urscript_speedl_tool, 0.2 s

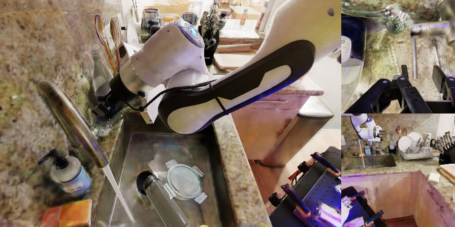R -205 333 378, -72 68 16, -26 -5 -96, 40. Camera 669, 1 68 73, 100 -2 0

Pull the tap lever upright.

speedl(in_tool([-0.045, 0.022, 0.111, 0.00, -0.07, -0.06]), a=5)
rq_move(139)
